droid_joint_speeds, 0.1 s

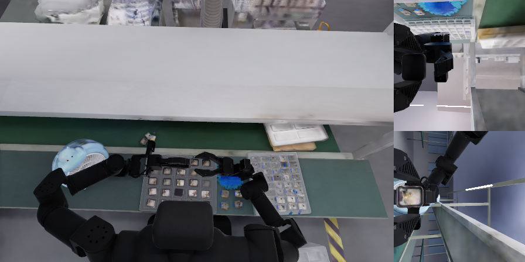R joints 3 -38 24 -100 -51 -20 69, 334 -38 210, 0 95 31, 100 0 0, 55. L joints -61 65 -90 -110 139 35 -29, 334 4 206, -1 -100 2, 0 2 100, 45. Camera 68 -34 1157, 41 0 -91, 3 -100 1

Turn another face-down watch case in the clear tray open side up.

[-0.02, 0.04, 0.04, -0.01, 0.05, 0.02, -0.04, 0.48, 0.03, -0.05, 0.00, 0.04, -0.02, -0.01, -0.08, 0.64]
